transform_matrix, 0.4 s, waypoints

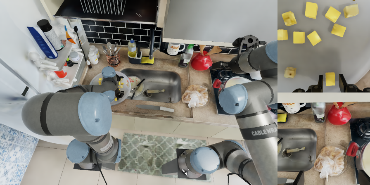R 377 -363 431, 50 1 -87, -1 -100 -1, 88. L 392 206 27, 0 -1 -100, 4 -100 1, 30. Camera -99 10 970, 51 3 -86, 7 -100 1
right matrix: 0.865 -0.012 0.502 0.377 -0.017 -1.000 0.007 -0.363 0.501 -0.015 -0.865 0.431; gripper: 0.088
left matrix: 0.999 0.043 0.001 0.392 0.043 -0.999 -0.006 0.206 0.000 0.006 -1.000 0.027; gripper: 0.030

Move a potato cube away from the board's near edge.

left matrix: 0.999 0.052 0.001 0.392 0.052 -0.999 -0.006 0.207 0.000 0.006 -1.000 0.023; gripper: 0.000
